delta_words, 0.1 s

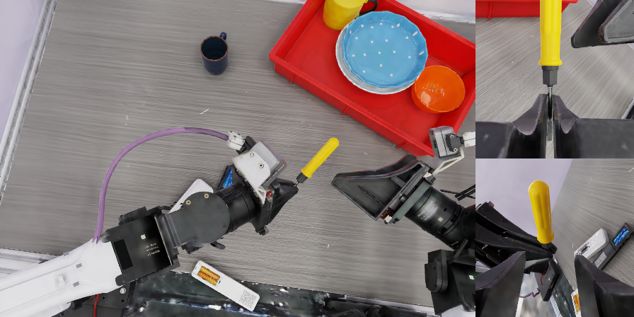R 169 508 81, -78 8 62, 35 88 32, 44. L 87 529 71, 85 25 47, 53 -36 -76, 3. Camera 756, 0 98 22, 100 0 0

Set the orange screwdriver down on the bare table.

R down 3 away 1 tipaway 0 close 1 L right 1 down 1 near 1 tipaway 0 close 3
